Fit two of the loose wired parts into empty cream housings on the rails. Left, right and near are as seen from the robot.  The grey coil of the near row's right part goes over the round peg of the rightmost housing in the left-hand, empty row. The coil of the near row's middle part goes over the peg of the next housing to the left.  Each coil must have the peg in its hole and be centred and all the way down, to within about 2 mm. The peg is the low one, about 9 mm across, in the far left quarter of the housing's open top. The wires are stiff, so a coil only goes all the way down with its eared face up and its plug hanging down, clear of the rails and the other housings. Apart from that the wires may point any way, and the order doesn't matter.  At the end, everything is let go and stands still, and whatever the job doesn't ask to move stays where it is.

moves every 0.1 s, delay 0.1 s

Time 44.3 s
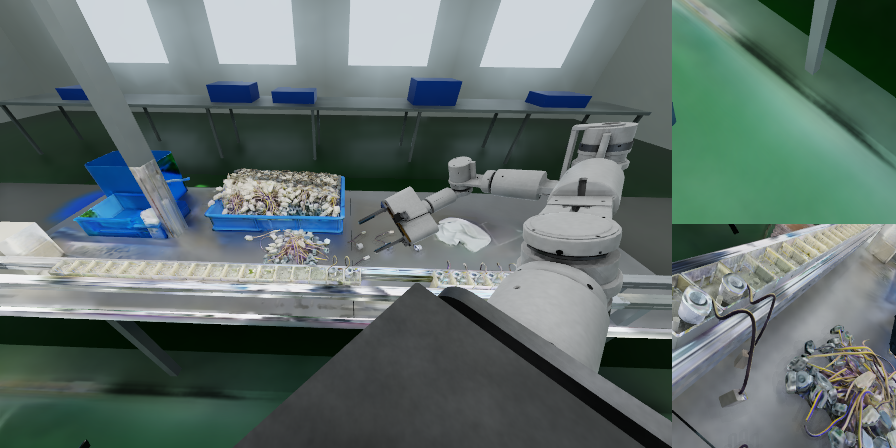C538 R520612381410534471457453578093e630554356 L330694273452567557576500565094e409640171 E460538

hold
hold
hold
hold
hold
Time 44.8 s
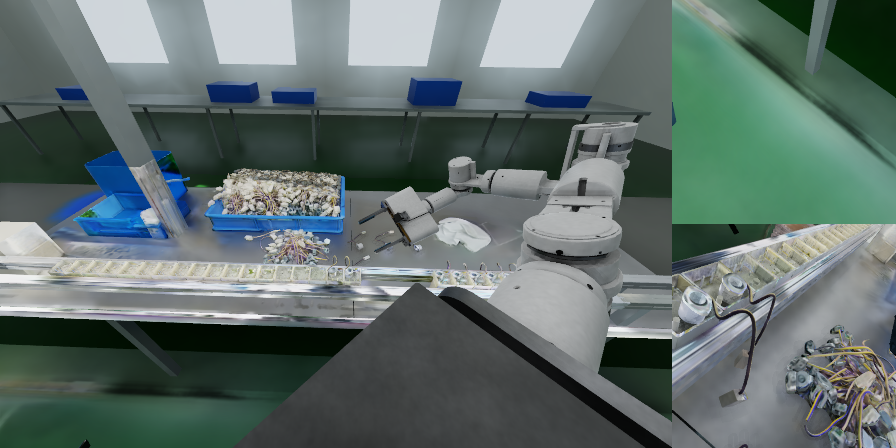C538 R520612381410534471458453578093e630554356 L330694273452567557576500565094e409640171 E460538

hold
hold
hold
hold
hold
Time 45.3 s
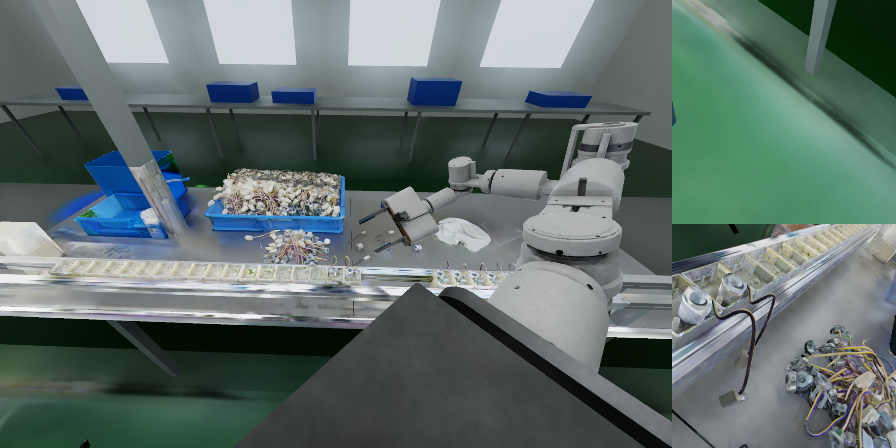C538 R520612381410534471458453578093e630554356 L330694273452567557576500565094e409640171 E460538

done
